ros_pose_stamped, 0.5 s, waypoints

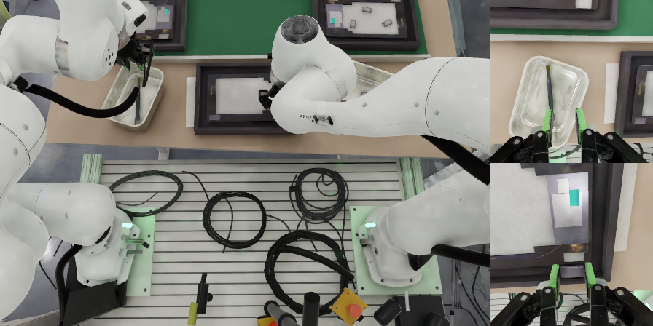R 299 -94 67, 1 -1 -100, -1 -100 1, 28. L 378 286 159, 17 0 -99, 1 -100 0, 27. Camera -144 10 973, 31 0 -95, 0 -100 0
right_pose: {position: {x: 0.2992, y: -0.0936, z: 0.0672}, orientation: {x: 1.000, y: -0.005, z: 0.004, w: 0.003}}
right_gripper: {position: 0.0278}
left_pose: {position: {x: 0.3777, y: 0.2865, z: 0.1588}, orientation: {x: 0.996, y: 0.003, z: 0.084, w: 0.001}}
left_gripper: {position: 0.0268}

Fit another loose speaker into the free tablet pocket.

right_pose: {position: {x: 0.2980, y: -0.0969, z: 0.0571}, orientation: {x: 1.000, y: 0.005, z: 0.002, w: 0.001}}
right_gripper: {position: 0.0001}
left_pose: {position: {x: 0.3776, y: 0.2866, z: 0.1590}, orientation: {x: 0.996, y: 0.003, z: 0.085, w: 0.001}}
left_gripper: {position: 0.0267}
